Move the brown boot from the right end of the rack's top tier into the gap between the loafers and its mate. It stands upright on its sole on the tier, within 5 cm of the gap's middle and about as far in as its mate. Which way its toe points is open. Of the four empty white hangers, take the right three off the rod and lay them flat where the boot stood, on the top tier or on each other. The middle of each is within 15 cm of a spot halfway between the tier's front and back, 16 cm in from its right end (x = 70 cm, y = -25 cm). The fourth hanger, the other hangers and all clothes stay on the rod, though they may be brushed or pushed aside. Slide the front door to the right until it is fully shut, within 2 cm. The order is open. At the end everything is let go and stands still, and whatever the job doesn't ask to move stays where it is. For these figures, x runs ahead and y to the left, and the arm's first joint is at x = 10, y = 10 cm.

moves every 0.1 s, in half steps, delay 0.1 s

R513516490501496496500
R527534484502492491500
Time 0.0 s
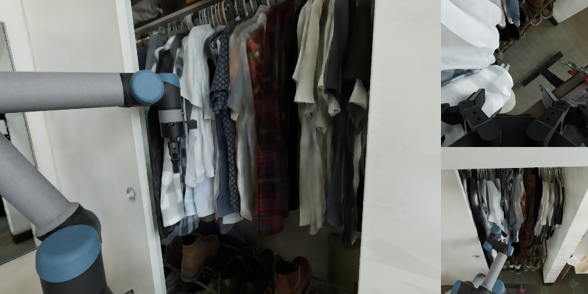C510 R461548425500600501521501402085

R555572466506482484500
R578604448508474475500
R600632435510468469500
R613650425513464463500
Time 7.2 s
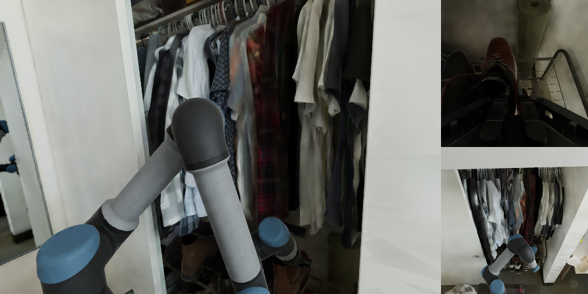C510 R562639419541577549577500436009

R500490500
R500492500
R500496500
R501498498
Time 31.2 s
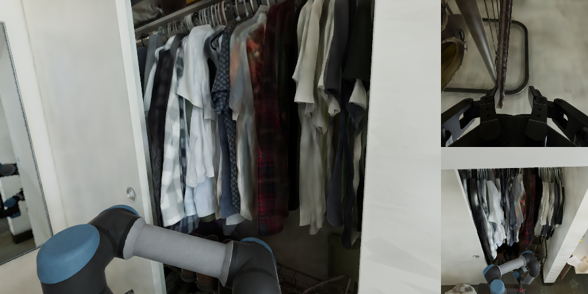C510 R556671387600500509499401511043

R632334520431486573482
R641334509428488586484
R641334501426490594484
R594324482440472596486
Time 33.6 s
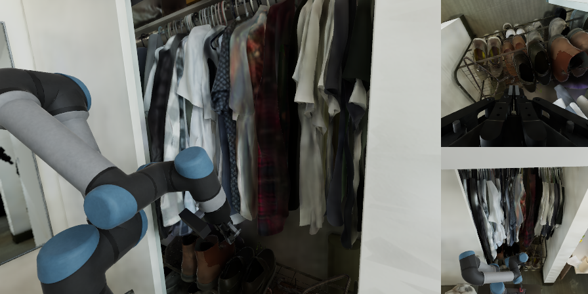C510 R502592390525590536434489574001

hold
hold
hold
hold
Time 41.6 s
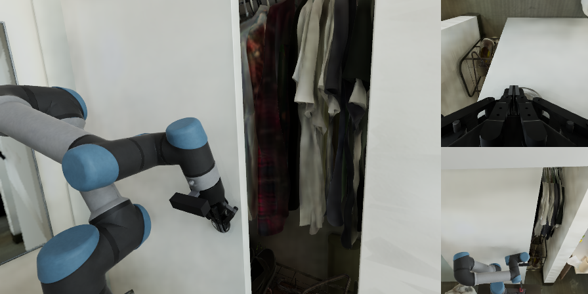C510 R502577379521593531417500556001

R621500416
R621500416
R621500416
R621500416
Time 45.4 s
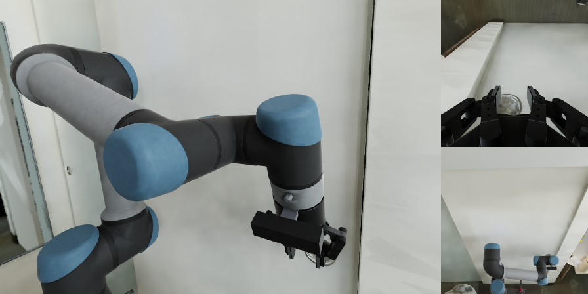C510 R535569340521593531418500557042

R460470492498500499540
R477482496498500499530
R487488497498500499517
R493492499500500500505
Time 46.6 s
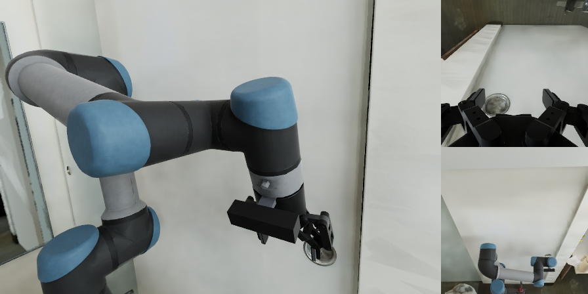C510 R529565339521593531418499557085

hold
hold
hold
hold
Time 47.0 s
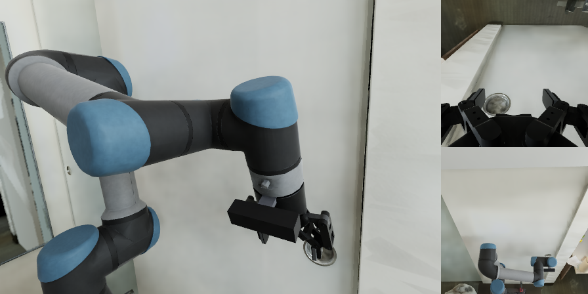C510 R529565339521593531418500557085

hold
hold
hold
hold
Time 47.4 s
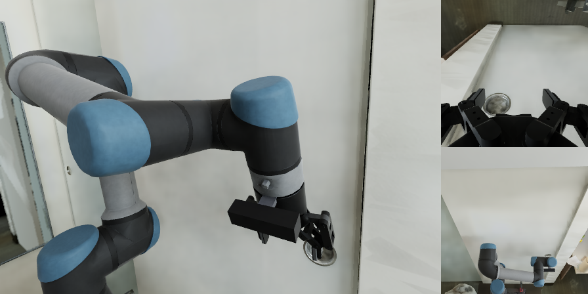C510 R529565339521593531418500557085

done
